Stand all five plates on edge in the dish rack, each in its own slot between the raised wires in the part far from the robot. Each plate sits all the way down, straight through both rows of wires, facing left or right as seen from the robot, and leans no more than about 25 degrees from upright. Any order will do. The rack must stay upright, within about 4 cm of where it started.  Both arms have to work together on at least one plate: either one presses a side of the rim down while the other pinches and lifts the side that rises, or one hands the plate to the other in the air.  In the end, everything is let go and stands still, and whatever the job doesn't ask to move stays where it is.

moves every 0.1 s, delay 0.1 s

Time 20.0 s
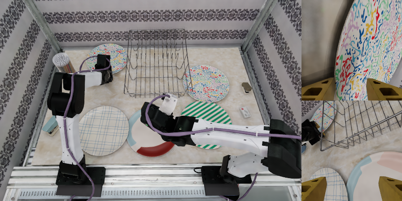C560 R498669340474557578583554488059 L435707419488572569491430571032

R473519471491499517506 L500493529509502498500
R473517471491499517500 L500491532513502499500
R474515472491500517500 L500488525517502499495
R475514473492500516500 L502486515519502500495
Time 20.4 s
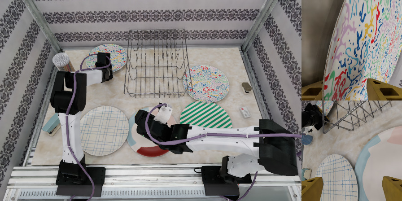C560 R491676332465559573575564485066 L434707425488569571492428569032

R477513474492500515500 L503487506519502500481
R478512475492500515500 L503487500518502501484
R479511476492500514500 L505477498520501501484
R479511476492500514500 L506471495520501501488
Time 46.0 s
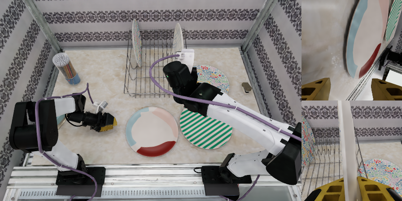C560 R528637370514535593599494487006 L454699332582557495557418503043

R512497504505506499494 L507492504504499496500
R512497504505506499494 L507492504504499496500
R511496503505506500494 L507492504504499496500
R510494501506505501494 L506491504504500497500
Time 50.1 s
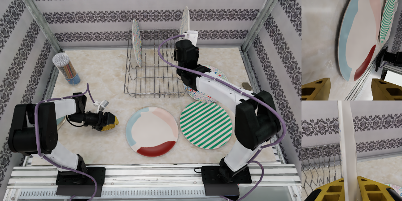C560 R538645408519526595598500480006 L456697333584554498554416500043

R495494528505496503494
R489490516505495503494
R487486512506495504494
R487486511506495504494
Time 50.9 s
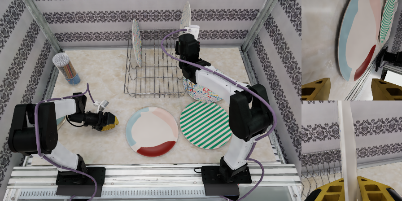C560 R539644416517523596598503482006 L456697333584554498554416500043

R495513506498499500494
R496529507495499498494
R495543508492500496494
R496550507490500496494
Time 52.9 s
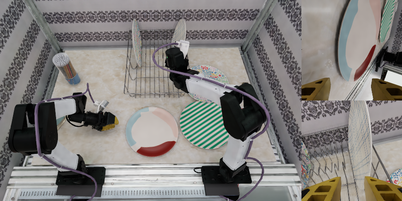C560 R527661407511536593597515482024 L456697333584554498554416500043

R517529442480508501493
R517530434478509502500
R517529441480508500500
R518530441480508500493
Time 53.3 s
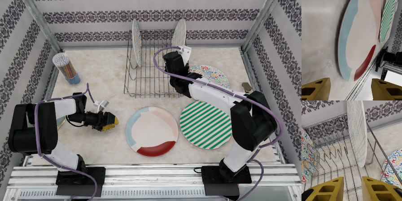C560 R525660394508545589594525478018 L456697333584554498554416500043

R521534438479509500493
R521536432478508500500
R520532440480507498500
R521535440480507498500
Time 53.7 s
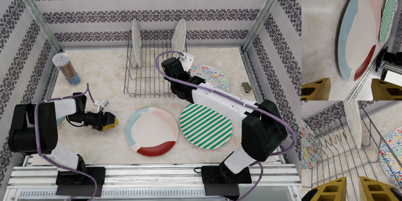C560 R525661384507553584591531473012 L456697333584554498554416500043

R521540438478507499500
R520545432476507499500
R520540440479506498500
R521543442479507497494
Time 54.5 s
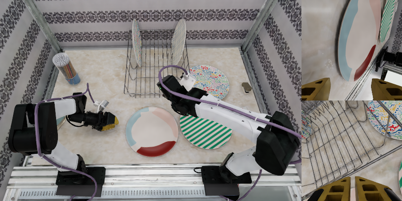C560 R522672361502570571583539460003 L456697333584554498554416500043

R525538457483506494500
R523547450481506495500
R523555443479507496500
R524548449481506494500
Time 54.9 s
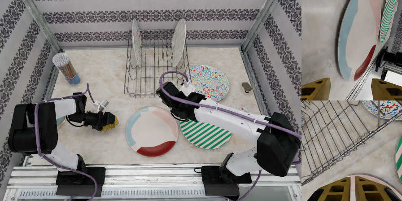C560 R521678355499576565579541454003 L456697333584554498554416500043

R525547451481507495500
R525546453481508495500
R525548452481507495500
R524544455483507494500
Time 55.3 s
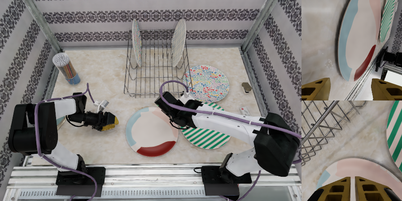C560 R520687346496582557574540446003 L456697333584554498554416500043

R524539461485506493500
R524535465486505492500
R526534468487504491500
R527533468487504490500
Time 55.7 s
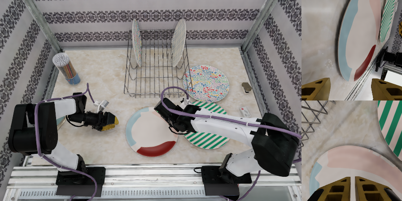C560 R519692341493585551569541441003 L456697333584554498554416500043

R528532468488503489500
R528531469488503489500
R529531470488503488500
R530531470488503488500
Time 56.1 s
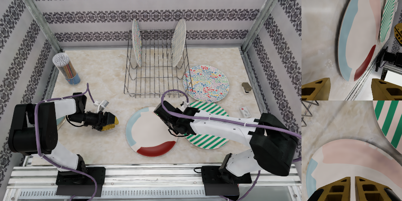C560 R518695339491587549567541438003 L456697333584554498554416500043

R530529471489502487500
R531527473490502487500
R531524475490501486500
R532524476491501486500
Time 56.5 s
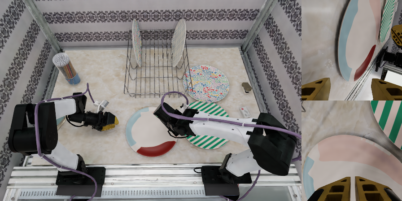C560 R517697337491588547566541437003 L456697333584554498554416500043

R532524476491501486500
R532524476491501485500
R529519479492501486500
R525513484493501488500
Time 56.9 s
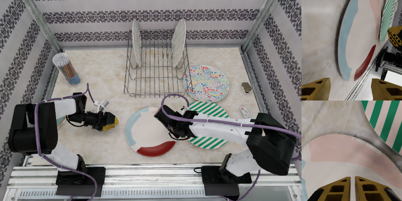C560 R519700335493589545566538436003 L456697333584554498554416500043

R522508488494501490500
R519506490496501492500
R515504493497500493500
R511502495498500495500
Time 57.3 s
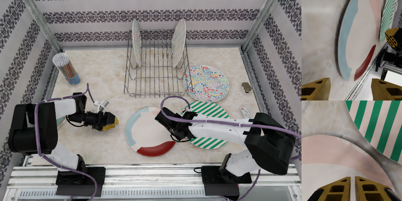C560 R523703332499591541568530434003 L456697333584554498554416500043

R507500498499500497500
R503499500
R501498502
R500498503
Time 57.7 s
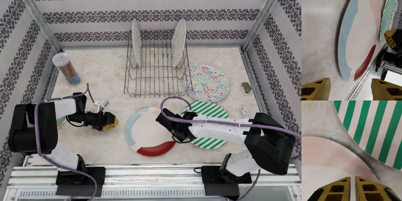C560 R525703330502592539569527433003 L456697333584554498554416500043

R499498503
R499498503
R499498503
R499498502
R498498502
R498498502
R498498502
R498498502
R498498501
R498498501
R499507500 L504502502500499499500
R500515498 L507504504501498498500
R501521497 L510506503501498497500
R503525496 L511507501500498496500
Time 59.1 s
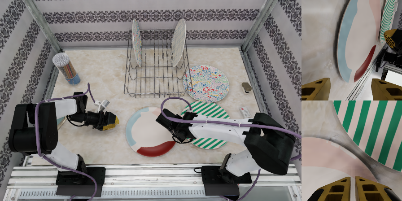C560 R525704330502592540569528433003 L457697334584554498554416499043

R503525495497500498500 L512507498499498495500
R503523493496500497500 L513507499499498494500
R504521491494500497500 L513506499500497494500
R507522489493499496500 L514505501500497493500
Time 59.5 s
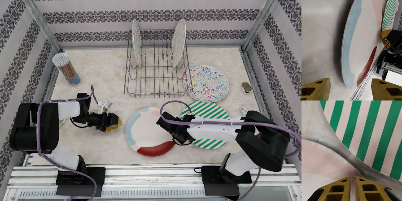C560 R526709330504592539570525433003 L461700333585553498553415499043

R507520488493499497500 L520504506501495493500
R506519488493499497500 L526502512501494493500
R507519488493499497500 L535501509501495493500
R507519488493499497500 L541498508502496492500
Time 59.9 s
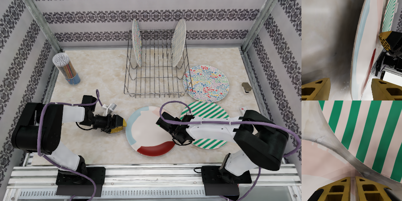C560 R526710330504592538570525433002 L466702333586551499551414501043

R507519488493500497500 L536498501501499492486
R506519487493499497500 L527498496500500492486
R504515490495500498500 L514497500501499492473
R502510493496500500500 L508495502502499491480
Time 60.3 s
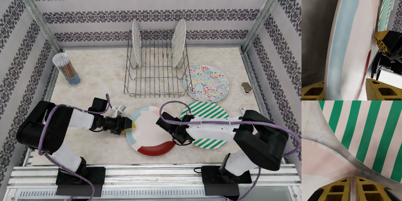C560 R526710330504592539570525433002 L476704330588547497547412502026

R503499496499500501500 L505493503502499491480
R503487500501500503500 L504491502503500490489
R514479500501500503500 L497490500502500493493
R527474499 L490491498500499496495
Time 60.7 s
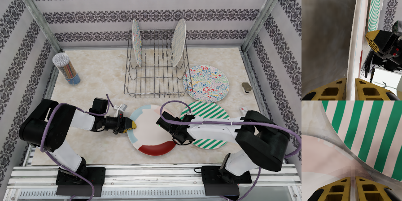C560 R526708331502592540570528434002 L479701331592538496538408500006

R536479497498499499500 L487491496500499498495
R540490496495493495500 L487479493504499499500
R538499496492486493500 L489469489508500501497
R531504496491484493500 L491466489509501501497
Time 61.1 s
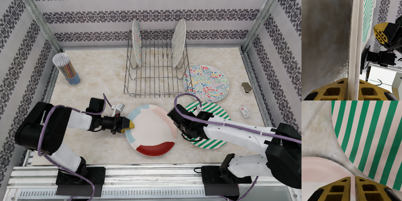C560 R535698334500589545569532435002 L476696330594535496535406500004

R524506496490481494500 L498460487512502501498
R519506497490479495500 L503458488513501502498
R519507498491478496500 L508452489516501504498
R511506496492482498500 L508461493513501502498
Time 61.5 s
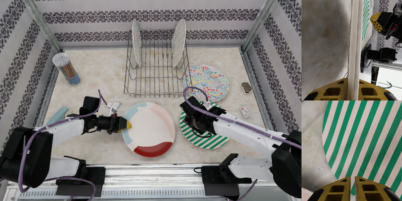C560 R545697337502591541578524443002 L475686326592540500540409489003

R509506496493481499500 L507461499512498502498
R510506498492481499500 L506460502512495503498
R515505502492480499500 L508451503516493504498
R508505499494484501500 L507456506514495501498
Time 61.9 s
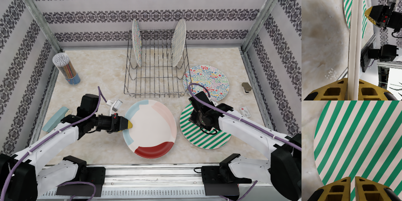C560 R553698339502593536587516454002 L477675323589546506546414477003

R505504500494483502500 L505455511514492501498
R505503502494482502500 L504456514514490502498
R509502505494483502500 L505449515517489502498
R508502507494482501500 L506439519521487501498
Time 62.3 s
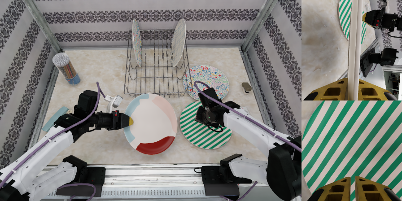C560 R558698340501595532592512463002 L479667324586550513551419473003

R506501508495481502500 L505438523521485501498
R504500508496483503500 L503443524520484501498
R504500507496483503500 L502442528520483501498
R504500508496483503500 L501440532521482501498
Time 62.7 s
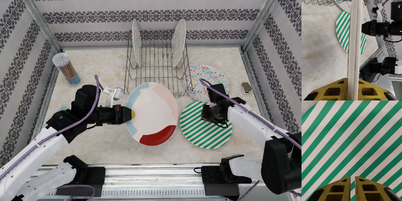C560 R564699342500596528597507477002 L481654327580553529560428466003

R503500507496485504500 L501442531520483500498
R504500507496485504500 L501443536520481501498
R505500507496485504500 L500445539520480502498
R503500507497486504500 L500448537519481501498
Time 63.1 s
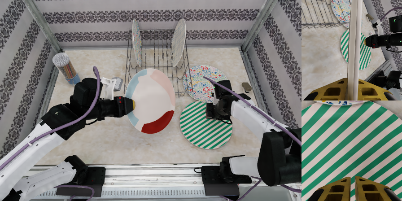C560 R569699344500597525599504486002 L482644333572554542569437464003

R504501507497486505500 L500446541520480501498
R505501507497485505500 L500444544522478502498
R502500507497488505500 L500449538520481500498
R503500507498487505500 L500449542522480502498
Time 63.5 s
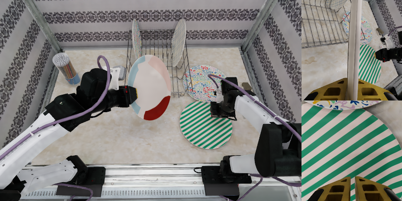C560 R574699346499597522600502497002 L484637341560556557579448468003

R504501507497486505500 L498449545523478504498
R508502507497486505500 L502449551524477507498
R508503507497485505500 L502451551525476508498
R506503507497485506500 L500458549525476510498
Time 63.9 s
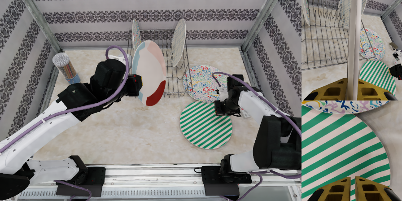C560 R579699348499598520600500507002 L487632352544556570589462474003

R505503507498485506500 L499464546525476511498
R505504507498486506500 L499471543524476512498
R505505506498486506500 L501475541525476512498
R503505506498488506500 L501477535524477509498
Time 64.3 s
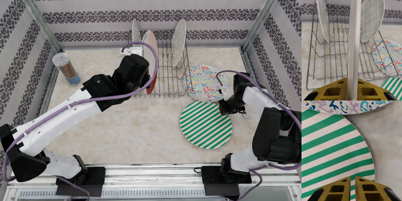C560 R585700350498599517598499519002 L490634362521554582598486484003

R500505505498489507500 L501476529524479505498
R497504504499491507500 L498471522522482500498
R495503503499493507500 L497469518521485496498
R494503503499495507500 L497469515519486495498
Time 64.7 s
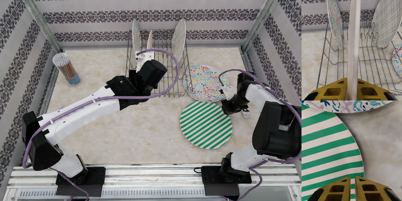C560 R588702351498599514596498528002 L492639368504548588600505493003

R493503503499496508500 L498473513518487495498
R493503503499497508500 L499479512516488495498
R493503502499498508500 L499481511515489495498
R493502503500498508500 L498481510514489495498
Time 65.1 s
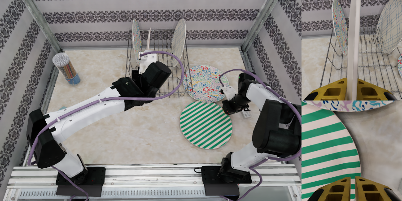C560 R589702351497599513595498531002 L493640369498543590600508498003

R493503503500498508500 L497483509514489496498
R492503503500498508500 L497484509513490495498
R491502503500499508500 L497481508513491494498
R491502504500499508500 L495480507512492493498
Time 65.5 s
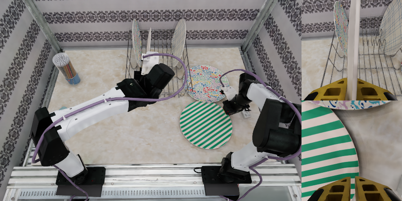C560 R590702351497599513594498533002 L493641370494541591599511501003

R491501504500500508500 L495480507512492494498
R491501503500500508500 L495481506511492494498
R491501502500500507500 L495481506511492494498
R492501500500500505500 L496482506510493494498
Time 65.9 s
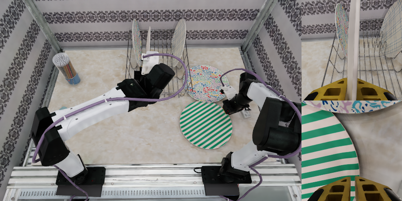C560 R589703352494599513594501533002 L493640370493538592599511503003

R495500500500500503500 L497485505509494494498
R497500500 L499488504507496495498
L500491502504498496498
L501494501502499497498
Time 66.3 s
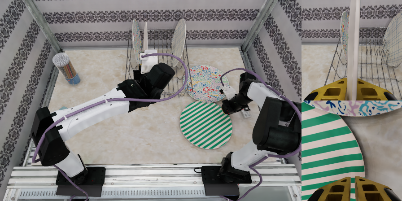C560 R588703352491599513594504534002 L492637372489532594599507509003

L501497500
L501498500
L501498500
hold
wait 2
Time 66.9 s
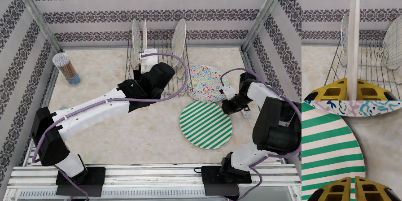C560 R588703352490599513594505534002 L492636372489531594599506510003

hold
hold
hold
hold
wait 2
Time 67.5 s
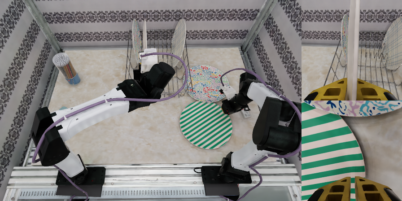C560 R588703352490599513594505533002 L492636372489531595599505510003

hold
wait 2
L500503514501501499498
L500504530503502498498
L502504542504502497498
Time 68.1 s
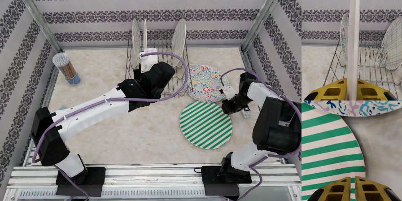C560 R588703352490599513594505533002 L493636373490531595599504509003

L501504537504502498498
L504503537505503498498
L507497539507504496498
L507496547508504494498
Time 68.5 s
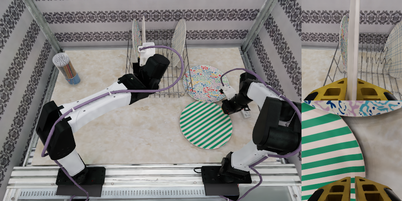C560 R588703352490599513594505533002 L491639383490530595599504510003

L505495539507503495498
L503495539507504495498
L504493539508505495498
L504493547509505494498
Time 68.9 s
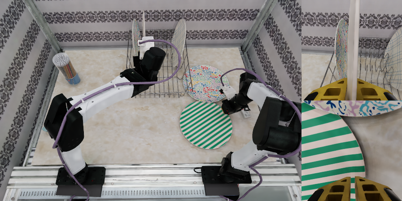C560 R588703352490599513594505533002 L491641396492528596600501508003

L502493538508504495498
L499496538507504496498
L499497538506504497498
L497497545506504496498
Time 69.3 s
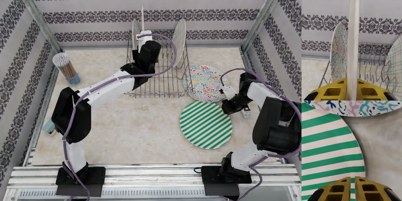C560 R588703352490599513594505533002 L490644407493526596600499508003

L496498539505503497498
L498496525505503498498
L503492512505504498498
L507488506506504498498
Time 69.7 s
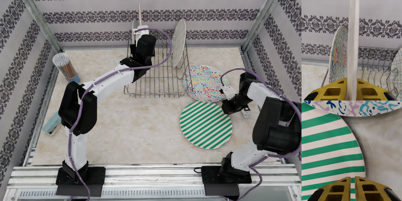C560 R588703352490599513594505533002 L487646416491526596600499509003

L507488506506504497498
L506488506506504497498
L505488506506503497498
L505489504505503497498
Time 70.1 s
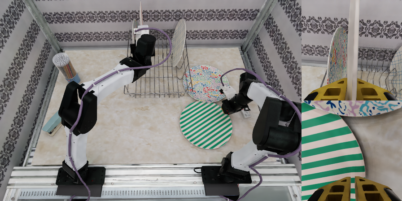C560 R588703352490599513594505533002 L488646416493525597600498507003

L504492503504502498498
L505510505500501500498
L505527507497500503498
L505543508494500505498
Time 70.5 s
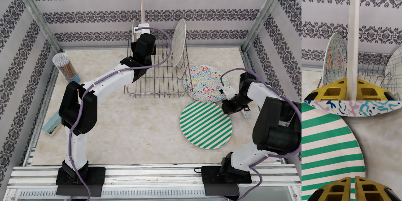C560 R588703352490599513594505533002 L490645418496522597600496505003

L505551508491500506498
L503541505493500504498
L504539503493499501498
L505538503494497498498
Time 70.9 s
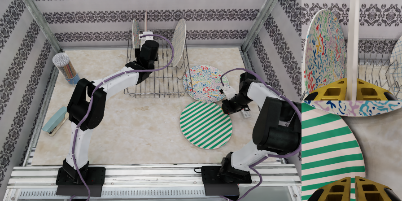C560 R588703352490599513594505533002 L491659420495529596600502504003

L504529502495497497498
L502528501495496497498
L501525500496496496498
L500518499497496496528
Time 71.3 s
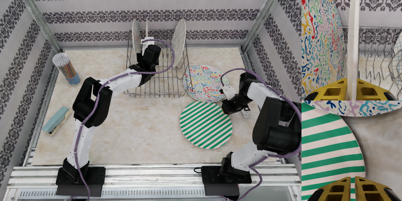C560 R588703352490599513594505533002 L493669421494533594600501506003

L500514499497497497528
L501506484497497498519
L501506468495498500500
L501506453493498501500
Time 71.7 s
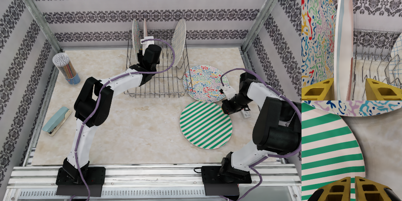C560 R588703352490599513594505533002 L494668421495531595600496506029

L501502444491500497500
L501494444490500492500
L498496447489500491500
L498506447485501491505
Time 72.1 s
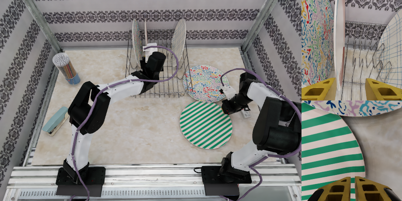C560 R588703352490599513594505533002 L499665409501533594599489503029

L499517444482503491505
L500523442480504491500
L501524440479504491500
L501522440479504491500
